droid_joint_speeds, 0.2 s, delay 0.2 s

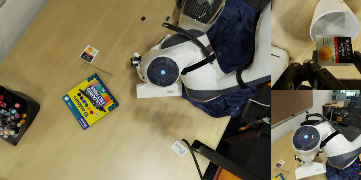R joints 13 38 2 -105 -48 141 111, 656 98 145, 23 -40 -89, 86 51 -1, 62. Camera 538 436 980, 13 -24 -96, -88 -47 0

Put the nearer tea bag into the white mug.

[0.00, 0.07, -0.01, 0.03, -0.04, 0.03, 0.04, 0.75]
